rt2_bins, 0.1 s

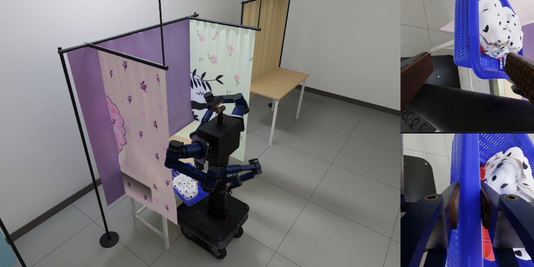R 44 122 94, -44 59 -68, 18 80 57, 17. L -172 178 126, 74 34 -59, 65 -14 74, 75. Camera -1039 1511 1625, 51 -66 -55, -79 -61 0

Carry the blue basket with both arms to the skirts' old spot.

0 128 128 128 128 128 128 255 129 128 128 128 127 128 1
